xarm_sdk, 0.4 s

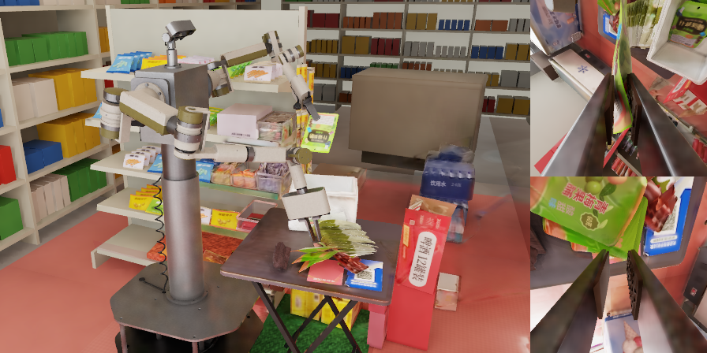R 640 -209 142, 31 0 -95, 95 0 31, 15. L 529 175 464, 61 -40 -69, -19 77 -61, 10. Camera 990 -1678 909, -32 88 -34, 94 34 0
right.set_servo_cartesian([639.8, -209.3, 142.3, 162.0, 0.0, 90.1])
right.set_gripper_position(156)
left.set_servo_cartesian([528.7, 174.7, 463.6, -138.6, 23.0, -147.0])
left.set_gripper_position(101)

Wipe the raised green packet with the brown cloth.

right.set_servo_cartesian([644.7, -209.3, 142.9, 161.1, 0.0, 90.1])
right.set_gripper_position(142)
left.set_servo_cartesian([528.7, 174.7, 463.6, -138.5, 23.0, -147.0])
left.set_gripper_position(50)
